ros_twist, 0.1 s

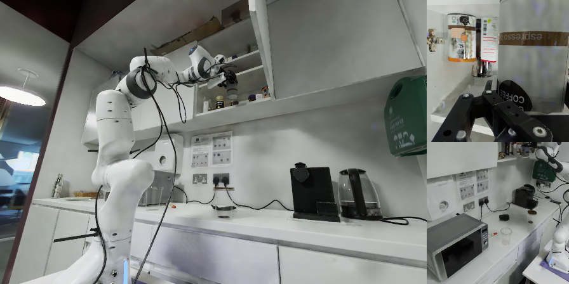R 543 -185 1187, 96 -24 -14, 23 97 -3, 73. Camera -365 -583 530, 83 49 26, 50 -86 2

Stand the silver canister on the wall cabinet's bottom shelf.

twist: {linear: {x: 0.000, y: 0.000, z: 0.000}, angular: {x: -0.04, y: 0.03, z: 0.00}}
gripper: {position: 0.033}
